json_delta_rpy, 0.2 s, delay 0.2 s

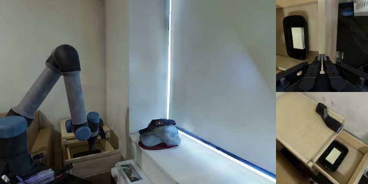R 465 -15 -17, 24 33 -91, -55 -73 -41, 4. Camera -392 -802 524, 89 44 -12, 45 -90 1

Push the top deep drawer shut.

{"arm": {"position": {"x": 2.6, "y": 4.2, "z": -24.6}, "rotation": {"roll": 0.5, "pitch": -0.4, "yaw": -0.5}, "grip": 0.01}}
